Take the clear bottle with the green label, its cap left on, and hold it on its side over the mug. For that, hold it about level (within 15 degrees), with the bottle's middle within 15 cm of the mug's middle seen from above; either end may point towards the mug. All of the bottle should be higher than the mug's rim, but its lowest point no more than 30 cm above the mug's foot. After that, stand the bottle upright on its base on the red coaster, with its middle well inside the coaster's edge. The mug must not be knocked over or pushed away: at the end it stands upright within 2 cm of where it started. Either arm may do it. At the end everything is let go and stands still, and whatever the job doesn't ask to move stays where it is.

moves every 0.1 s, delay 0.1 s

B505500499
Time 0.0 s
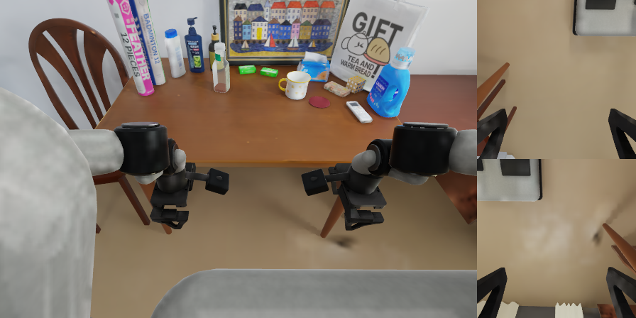C545 R556616319498600499500501600089e612528267 L466616321499600499500499400089e412528268

L501499502 B510500500
L501499502 B515501500
B518501500
B519501500
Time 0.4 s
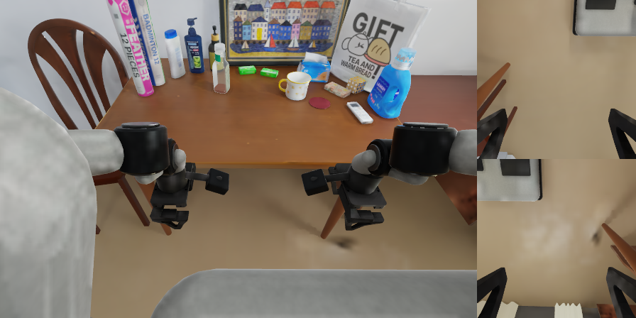C545 R556616320498600499500501600089e612528267 L466616321499600499500499400089e412528269

B519501500
B519501500
B519502500
B519502500
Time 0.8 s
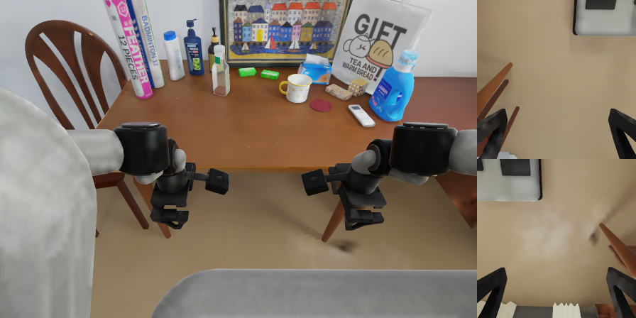C546 R556616324498600499499501600089e613528273 L466616325499600499501499400089e413528271

B519502500
B519502500
B519502500
B519502500
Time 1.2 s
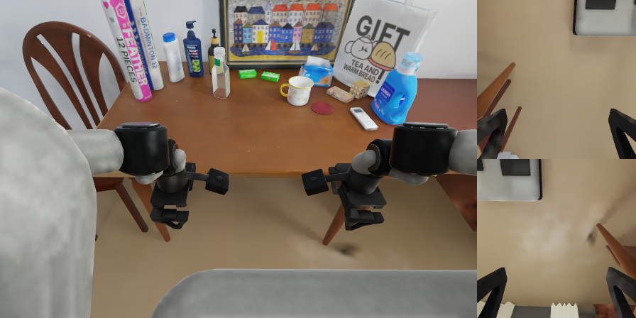C546 R556614323498600499499501600089e613526272 L466614324499600499501499400089e413526270

B519501500
B519501500
B519501500
B519502500
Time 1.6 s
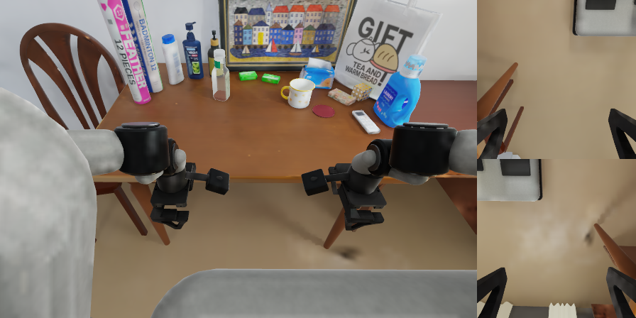C546 R555617320498600499499501600089e612530268 L465617321499600499501499400089e412529268

B518502500
B518502500
B518502500
B519502500
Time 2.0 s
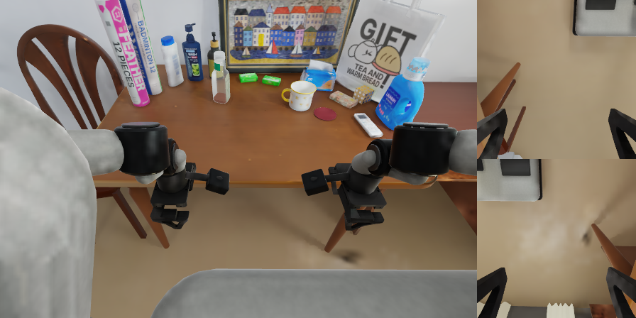C546 R559617321498600499499501600089e616529269 L469617322499600499501499400089e416529269

B519502500
B519501500
B519501500
B519501500
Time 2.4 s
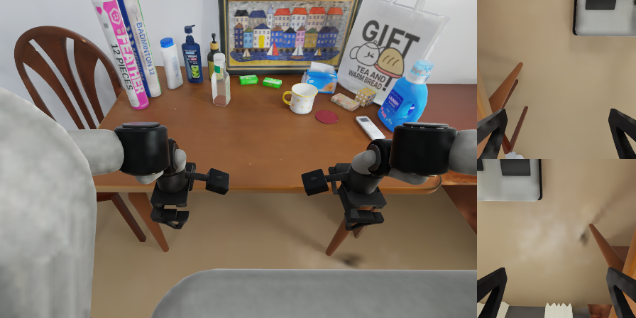C546 R556615323498600499499501600089e613527271 L466615323499600499501499400089e413527270

B519502500
B519502500
B519502500
B519502500
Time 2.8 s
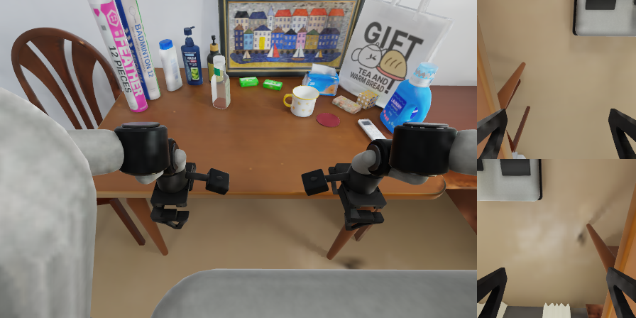C546 R562614320498600499499501600089e619526269 L472614321499600499501499400089e419526267

B519502500
B519502500
B519502500
B519501500
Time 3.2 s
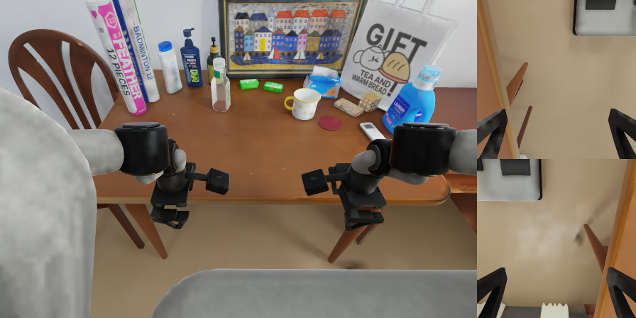C546 R559616322498600499498501600089e616528271 L469616322499600499502499400089e416528268

B519501500
B519501500
B519502500
B519502500
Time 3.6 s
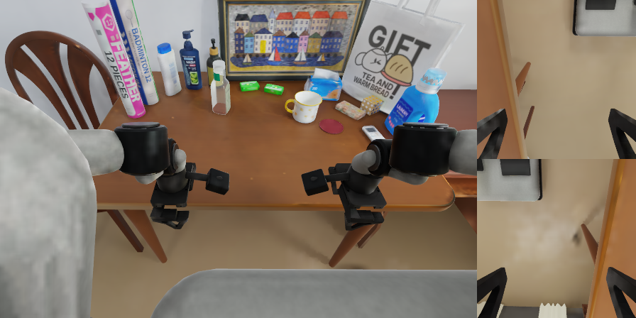C546 R558617318498600499499501600089e614529267 L467617318499600499501499400089e414529265

B519502500
B519502500
B519502500
B519502500
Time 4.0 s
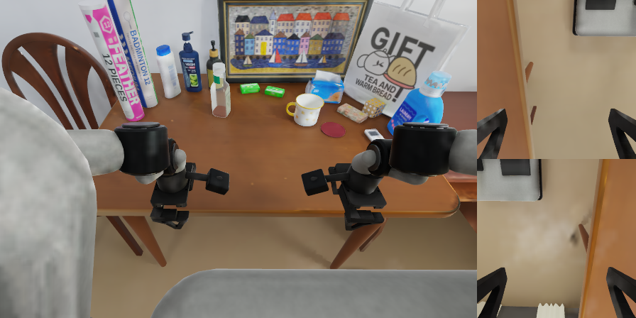C546 R557613323498600499500501600089e613526271 L467613325499600499500499400089e413525272

B519501500
B519501500
B519501500
B519502500
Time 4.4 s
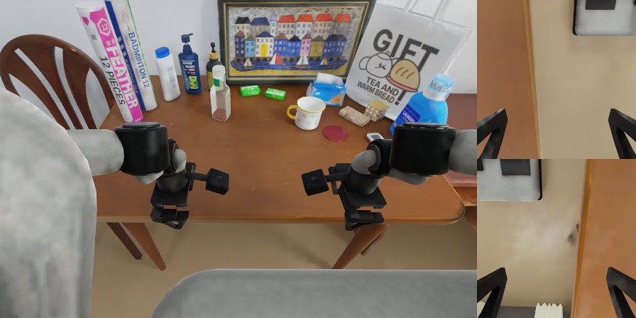C546 R560618326498600499500501600089e616531275 L469618328499600499500499400089e416530275

B519502500
B519502500
B519502500
B519502500
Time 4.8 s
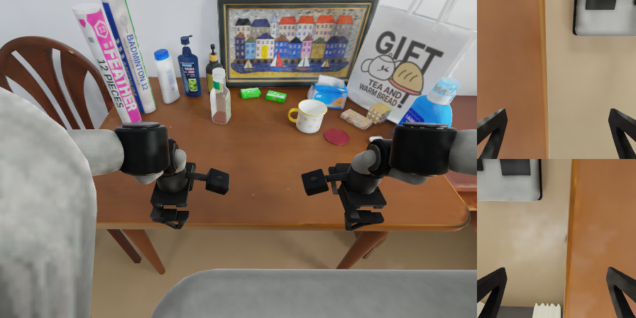C546 R559616321498600499501501600089e615529268 L469616323499600499499499400089e415528271

B519502500
B519502500
B519501500
B518501500
